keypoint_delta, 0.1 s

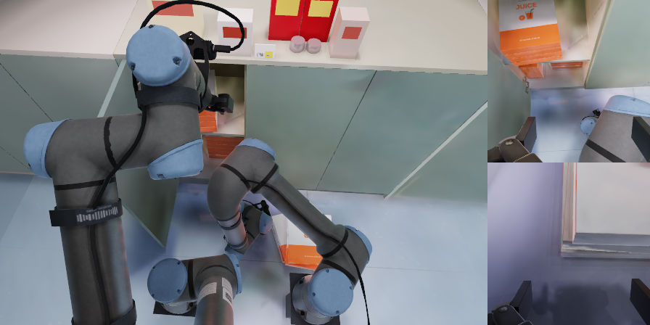R 106 1385 479, 45 89 10, 28 -3 -96, 88. L -94 499 448, 5 87 49, 99 1 -11, 88. Camera 1454, 0 86 52, 100 0 0

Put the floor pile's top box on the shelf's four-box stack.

R511534482502495506496502504 L500500500500500500500500500
